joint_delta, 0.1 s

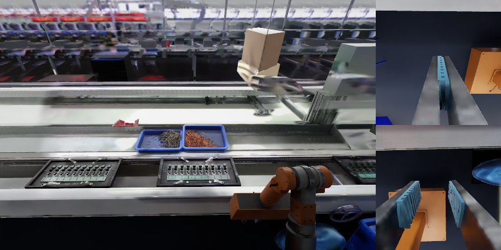R joints 128 -100 -97 -116 -11 140 2, 385 -203 37, 27 0 -96, 0 -100 0, 34. L joints -111 -40 89 -96 -52 116 -5, 407 699 29, -1 0 -100, 1 -100 0, 0. Torso joints 65. Base. Camera 53 2 607, 85 -1 -53, -1 -100 0

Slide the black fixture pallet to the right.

R500500500500500500500499 B510499500
